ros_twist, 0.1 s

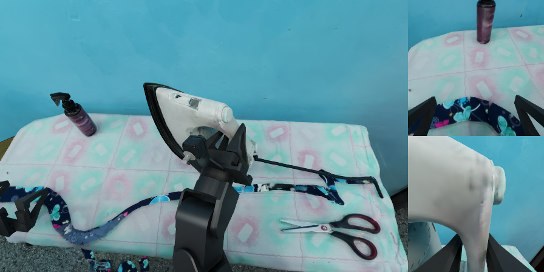R 489 -169 180, 95 -29 9, -30 -89 35, 26. L 384 290 73, 85 -11 -52, -13 -99 1, 99. Camera 239 -159 560, 52 10 -85, 8 -99 -7

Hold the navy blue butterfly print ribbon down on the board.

right_twist: {linear: {x: 0.044, y: -0.111, z: -0.069}, angular: {x: 0.70, y: -0.14, z: -0.16}}
right_gripper: {position: 0.000}
left_twist: {linear: {x: 0.001, y: 0.000, z: -0.006}, angular: {x: 0.00, y: 0.00, z: 0.00}}
left_gripper: {position: 0.100}
